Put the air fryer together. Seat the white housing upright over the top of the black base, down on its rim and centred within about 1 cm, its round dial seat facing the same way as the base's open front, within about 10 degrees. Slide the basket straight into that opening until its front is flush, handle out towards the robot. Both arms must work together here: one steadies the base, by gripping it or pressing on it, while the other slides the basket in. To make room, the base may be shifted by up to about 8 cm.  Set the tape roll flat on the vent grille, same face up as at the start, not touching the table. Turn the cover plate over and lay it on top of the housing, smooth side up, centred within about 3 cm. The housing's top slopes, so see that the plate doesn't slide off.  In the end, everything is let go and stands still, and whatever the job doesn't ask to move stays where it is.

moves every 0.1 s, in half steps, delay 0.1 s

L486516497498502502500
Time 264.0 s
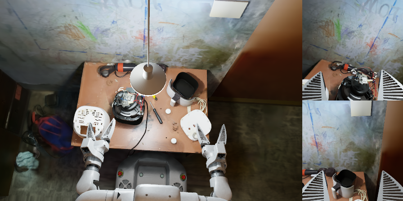C570 R578785324504534594600504495119e550743164 L447791331504536593595469508119e455742168

L472534496496502504500
L464550494492504506491e440508506
L458554495492506506491e422506505
L458556495492506508500
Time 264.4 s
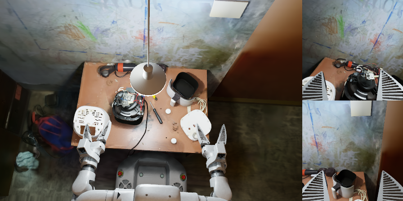C570 R578785324504534594600504495119e550743164 L440798329504540592596472508112e450743169

L456556497492506508495
L456554497494506508495e449506513
L458556495494504506500e449504513
L455556493492504508494
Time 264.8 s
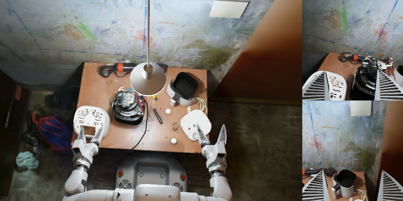C570 R578785324504534594600504495119e550743164 L431810328505545589597478505104e440745171

L452556495492506508494
L454554495492506508500
L454556495492504508495
L454554495492504508495
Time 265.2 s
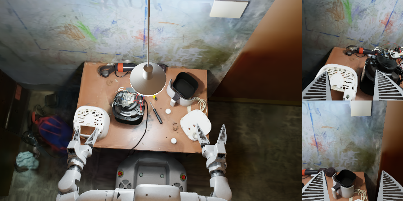C570 R578785324504534594600504495119e550743164 L421821326505550586599484504096e432746173

L452554495494506508500
L452554497494506508495
L450556495492504508495
L452554497492504508500
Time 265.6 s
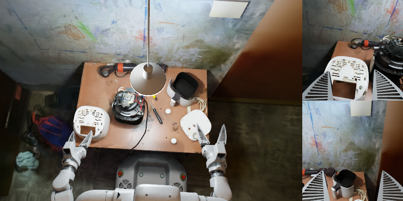C570 R578785324504534594600504495119e550743164 L412832324505554584599489501088e427748177

L452554497492506508494
L450554495492506508494
L450554495494504508500
L454556499494504508496
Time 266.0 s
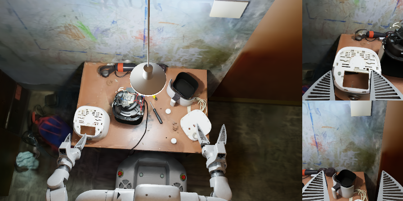C570 R578785324504534594600504495119e550743164 L402844323504559580600495498080e421751182

L460558500494504506500
L466554502494504506500
L478532503
L492528508
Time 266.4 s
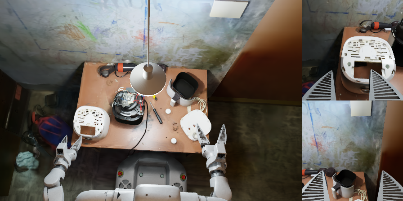C570 R578785324504534594600504495119e550743164 L394854322503563578600499497076e417754187

L501532510
L500532508
L498524508
L500520508
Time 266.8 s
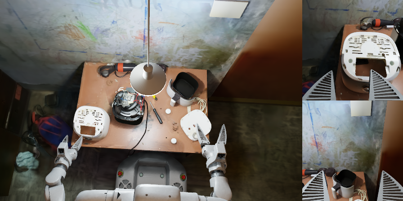C570 R578785324504534594600504495119e550743164 L393860323503563578600499497076e416756190

L500516506
L500514506
L500512504
L500512504
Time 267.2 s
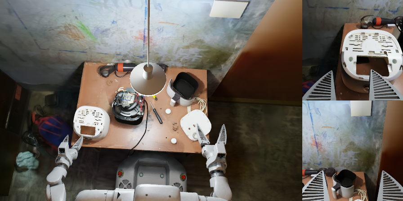C570 R578785324504534594600504495119e550743164 L393863324503563578600499497076e416758192

L500512504
L502512504
L502506502
hold
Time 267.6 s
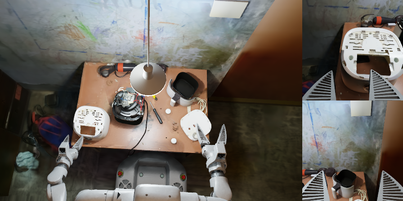C570 R578785324504534594600504495119e550743164 L393865325503563578600499497076e416759194

hold
hold
L495500512
L487500525
L488514539
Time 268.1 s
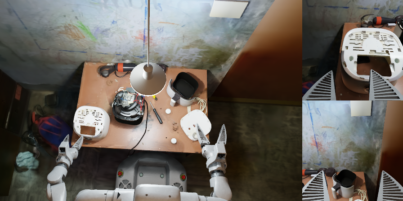C570 R578785324504534594600504495119e550743164 L393865326503562578600500496076e416760195

L493528547
L499534548
L499528544
L498518532
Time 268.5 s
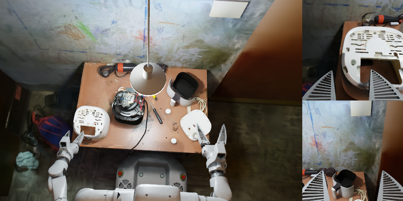C570 R578785324504534594600504495119e550743164 L392871334504563578600499496076e414764203

L496514526
L497514522
L497512520
L499510516
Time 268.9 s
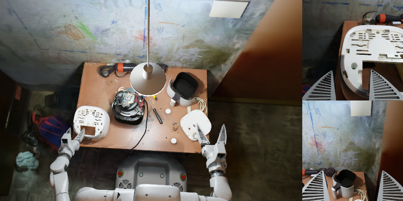C570 R578785324504534594600504495119e550743164 L392874339504563578600499496076e414767208

L499508512
L499506510
L497506510
L499506510
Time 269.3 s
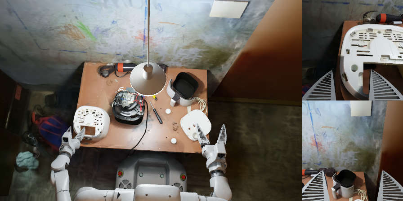C570 R578785324504534594600504495119e550743164 L392876341504563578600499496076e414768211

L499506510
L498506508
L498502506500498502460
L498500502500498502460
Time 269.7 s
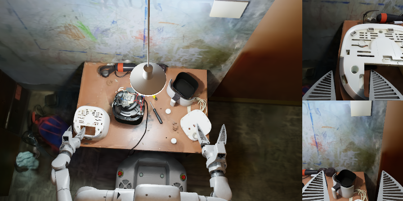C570 R578785324504534594600504495119e550743164 L392877342503563578600500496067e414769212

L500500500500500500460
L500502500500500500460
L500502498500500500460
L500502498500500500460
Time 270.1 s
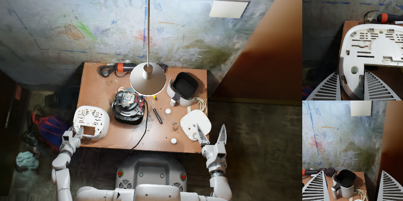C570 R578785324504534594600504495119e550743164 L392877343503562578600500496051e414769212

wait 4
L500486500
L500470500
L498444502
R500502500 L500426504
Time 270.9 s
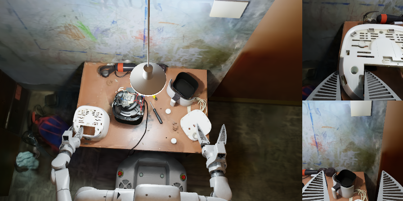C570 R578785324504534594600504495119e550743164 L392874342503563578600500496051e414768210

Re514502497 L502432504
R498512506498500500500e518512501 L504434502
R495520510496500500500 L502428502500502500490
R495528512494500500500 L502420504
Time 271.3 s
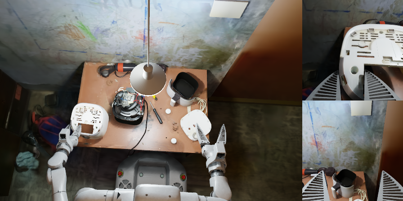C570 R578787324504535594600504495119e551744164 L392861343503563578600500496051e413764205

R496520508 L504444504
R495530514492500500484 L506444504
R491546521488500501484 L504432504502502500490
R490552527488500499494 L504418508
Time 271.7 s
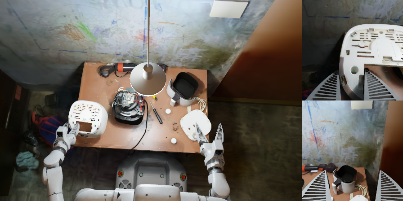C570 R577792326503540592600505494105e553749167 L392849343503563578600500496051e411761201

R495534520494500498500 L506446504
R493538522492500498490 L514446505500504500490
R491554525488500499490 L516434507
R490560531486500499494 L521420513
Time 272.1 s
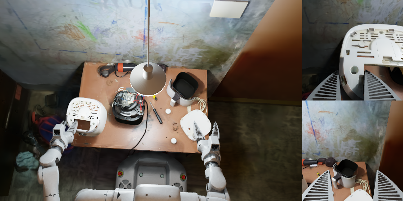C570 R575801330503546589600504494094e554758173 L393837344504563578600500494051e409758199

R495536522492500498500 L515450509
R495534522492500498489 L521452511502504500490
R493552524488500499489 L527440514
R492562531486500501495 L535426520
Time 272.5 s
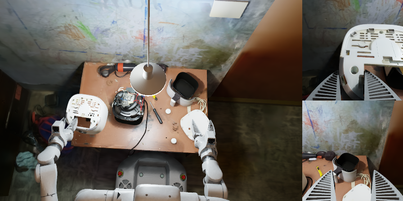C570 R573811334503552585600504494082e556766181 L396827345505563578600500493051e408756198

R495536522492500500500 L525452513
R495534520492500498490 L529454516502504500490
R491548523490500499490 L537446520
R492558529488500499495 L548432525
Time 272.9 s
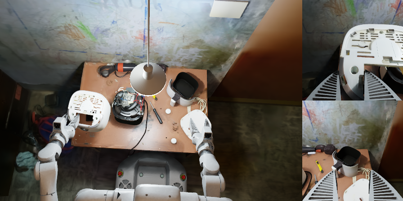C570 R571820338502559581600504494071e556772190 L402818347506563577600500492051e408757200

R497538522492500498500 L533452520
R497538522490500499490 L535454520
R493552524488502499490 L543448523502504500490
R490558531486502499494 L556438529e489518549
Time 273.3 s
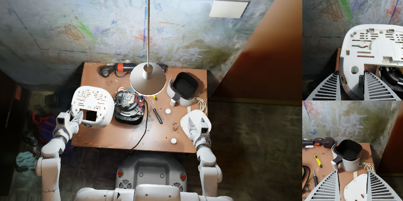C570 R570829343502564576600504494060e556777199 L409809350507563577600500491051e407760205

R495536522492500498500 L533456520
R497536524492500498489 L537464522
R493552524488500499489 L554466525
R490560531486500499495 L570460532e469494552
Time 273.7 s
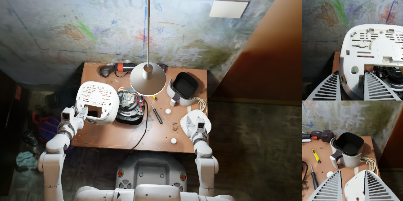C570 R568839347503570571600503493048e555781208 L418802354508563577600500490051e406763212

R492558533486500499490 L562468532e463486550
R492556531486500499490 L558480533
R492556531488500499495 L564480534
R495536522492500498500 L544482525e482494541
